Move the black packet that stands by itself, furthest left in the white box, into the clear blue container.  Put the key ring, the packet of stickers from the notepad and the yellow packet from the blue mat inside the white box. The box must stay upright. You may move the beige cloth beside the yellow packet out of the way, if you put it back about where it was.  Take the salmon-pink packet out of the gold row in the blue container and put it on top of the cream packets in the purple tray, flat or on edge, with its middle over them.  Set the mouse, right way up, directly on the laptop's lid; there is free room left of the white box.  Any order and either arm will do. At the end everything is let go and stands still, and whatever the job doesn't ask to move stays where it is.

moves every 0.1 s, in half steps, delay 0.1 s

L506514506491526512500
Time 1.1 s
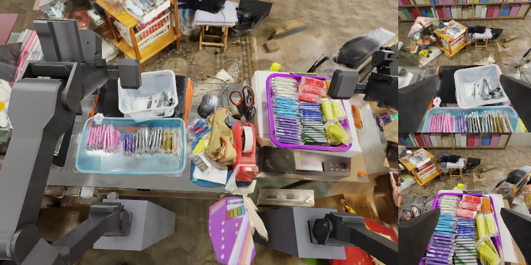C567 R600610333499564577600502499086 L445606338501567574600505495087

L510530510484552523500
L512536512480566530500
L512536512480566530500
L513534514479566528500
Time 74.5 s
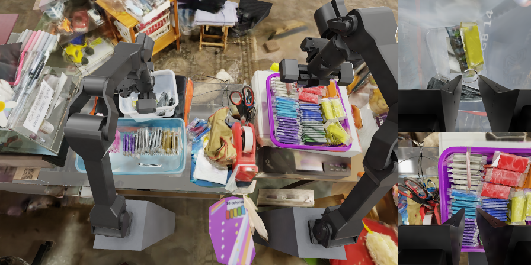C567 R581634343497599514600503496015 L459669356504599510489490599025

L499502498500500500508
hold
hold
hold
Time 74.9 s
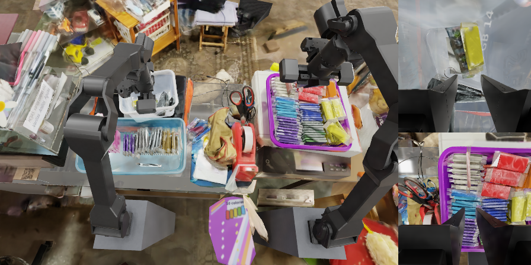C567 R581634343497599514600503496015 L459669356504599510489490599033

hold
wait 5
L500464500
L501426497
L499406498
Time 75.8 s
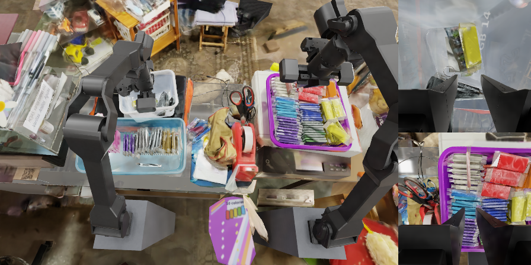C567 R581634343497599514600503496015 L459662356504599510489490599033

L499408498
L500408500
L501408497
L500444500
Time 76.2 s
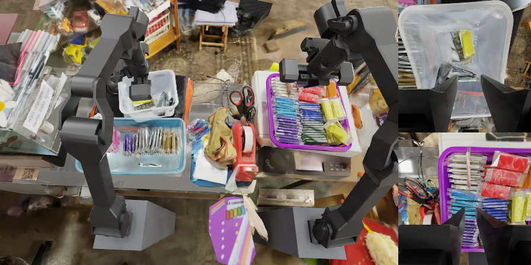C567 R581634343497599514600503496015 L459642355504599511489490599033

L500484500
hold
hold
hold
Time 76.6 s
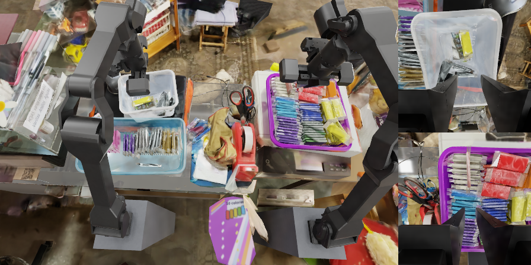C567 R581634343497599514600503496015 L459641356504599510489490599033

hold
hold
hold
hold
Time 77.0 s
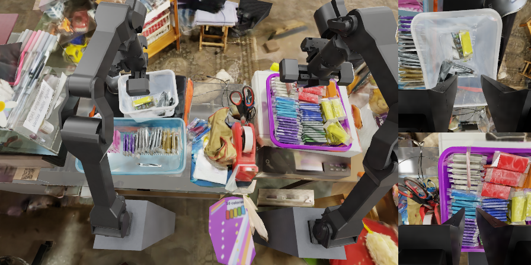C567 R581634343497599514600503496015 L459641356504599510489490599033

hold
hold
hold
hold
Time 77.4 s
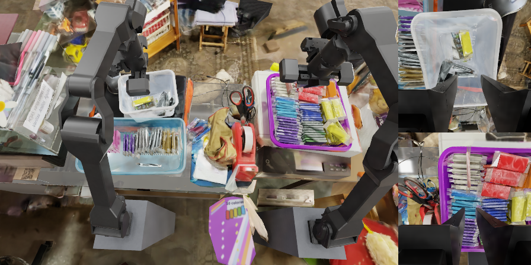C567 R581634343497599514600503496015 L459642356504599510489490599033

hold
hold
hold
hold
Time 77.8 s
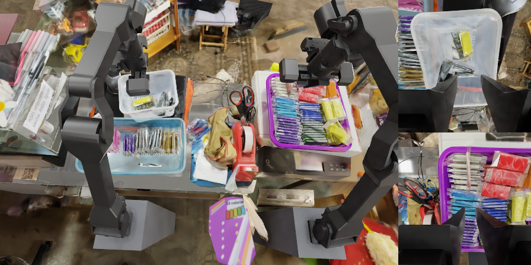C567 R581634343497599514600503496015 L459642356504599510489490599033

done
